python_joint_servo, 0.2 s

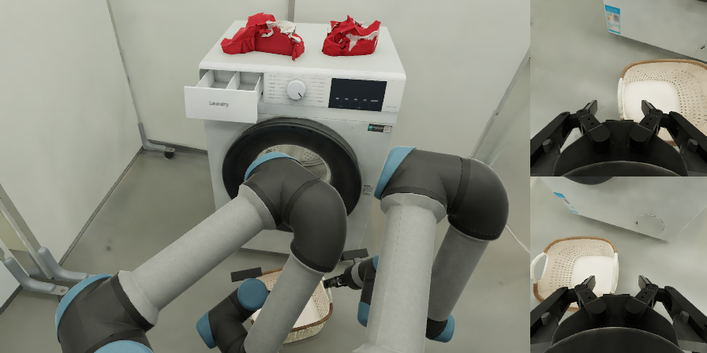R joints -191 -19 118 -205 -65 -32, 536 -120 219, 33 35 -88, 44 -88 -19, 85. L joints -224 -14 134 -222 -66 -62, 423 171 221, 42 17 -89, 36 -93 -1, 85. Camera -126 26 1218, 76 12 -64, 15 -99 0
right.servo_j([-3.341, -0.329, 2.054, -3.574, -1.143, -0.556])
right.gripper.move(0.085)
left.servo_j([-3.906, -0.244, 2.334, -3.870, -1.149, -1.087])
left.gripper.move(0.085)

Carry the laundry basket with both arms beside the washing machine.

right.servo_j([-3.327, -0.308, 2.028, -3.571, -1.144, -0.551])
right.gripper.move(0.059)
left.servo_j([-3.893, -0.224, 2.307, -3.864, -1.150, -1.080])
left.gripper.move(0.057)
